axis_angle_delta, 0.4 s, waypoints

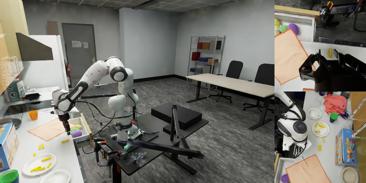R 417 -172 56, -7 2 -100, 9 100 2, 58. Camera 701 971 716, -63 -72 -30, -75 66 0

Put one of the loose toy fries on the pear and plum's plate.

position: 3.5 2.6 -1.2; rotation: -0.30 -0.95 -0.04 4.4; gripper: 5.8
